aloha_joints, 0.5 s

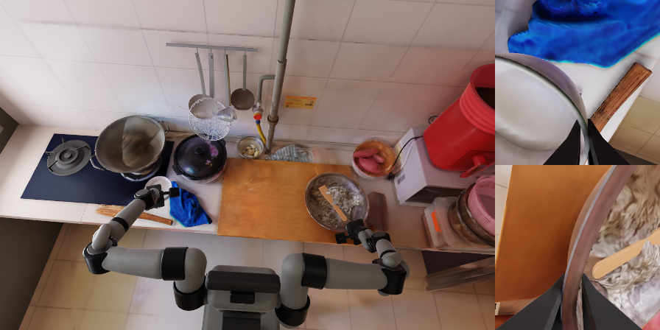R joints -54 84 -89 -78 -23 -26 -1, 316 -474 97, 46 17 -87, 82 31 49, 14. L joints -55 82 -71 -103 6 23 -45, 388 412 139, 16 4 -99, -95 -26 -17, 5. Camera -82 -4 1343, 49 1 -87, 5 -100 2
[-0.961, 1.433, -1.237, -1.799, 0.103, 0.399, -0.788, 0.06, -0.949, 1.461, -1.553, -1.356, -0.402, -0.461, -0.015, 0.15]

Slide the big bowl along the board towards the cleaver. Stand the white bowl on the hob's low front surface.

[-0.850, 1.360, -1.109, -1.496, 0.079, 0.219, -0.834, 0.00, -0.948, 1.461, -1.556, -1.359, -0.396, -0.455, -0.039, 0.00]
